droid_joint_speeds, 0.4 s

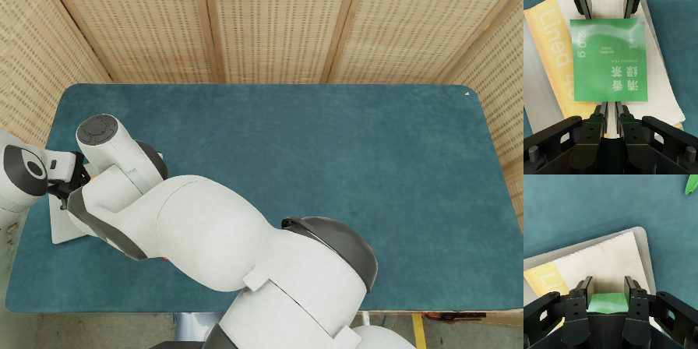R joints 45 49 5 -82 3 136 89, 475 333 60, -1 15 -99, -100 -5 1, 37. L joints 38 20 -11 -131 -12 145 81, 467 456 60, 1 -21 -98, -100 -3 0, 10. Camera 211 0 851, 37 0 -93, 1 -100 1

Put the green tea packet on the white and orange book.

[-0.02, -0.02, 0.01, -0.07, -0.01, 0.05, 0.00, 0.57, 0.01, 0.03, 0.01, 0.02, 0.00, 0.02, 0.02, 0.88]
